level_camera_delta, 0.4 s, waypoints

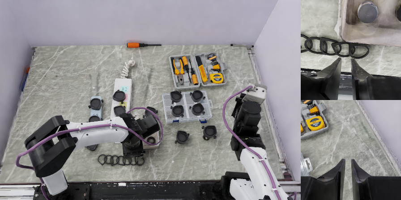R 370 810 470, 36 28 89, 93 -7 -36, 11. L -52 937 296, -3 99 11, 99 1 14, 16. Camera 976, 1 86 51, 100 -1 0

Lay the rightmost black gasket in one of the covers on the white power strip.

R499502500499500500499 L499499500500500501499
